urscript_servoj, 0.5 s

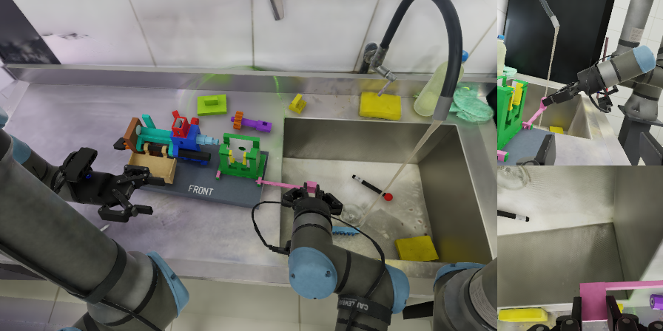R joints -14 -104 -155 -2 38 -101, 403 -87 306, 77 -7 -63, 10 99 1, 25. L joints -38 -112 -124 -122 55 163, 324 260 390, -6 -100 0, -96 6 27, 75. Camera 73 10 1020, 47 8 -88, 9 -100 -4
servoj([-0.2359, -1.8179, -2.6982, -0.0414, 0.6707, -1.7668]) # right
rq_move(182) # right
servoj([-0.6581, -1.9569, -2.1617, -2.1298, 0.9685, 2.8522]) # left
rq_move(36) # left

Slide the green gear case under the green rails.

servoj([-0.2226, -1.8404, -2.6294, -0.1044, 0.6677, -1.7467]) # right
rq_move(255) # right
rq_move(37) # left
